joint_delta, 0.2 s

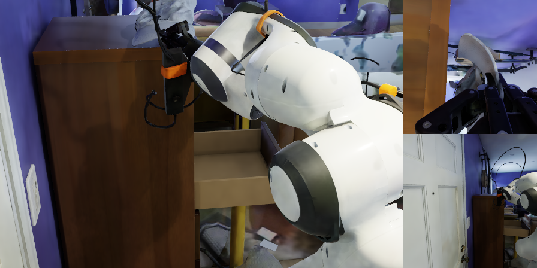R joints -76 -30 18 -129 150 154 -58, 483 354 445, 70 69 18, -22 -2 97, 7. Camera -639 126 749, 89 11 -44, 12 -99 0

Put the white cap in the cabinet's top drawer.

R496498503499498500505493
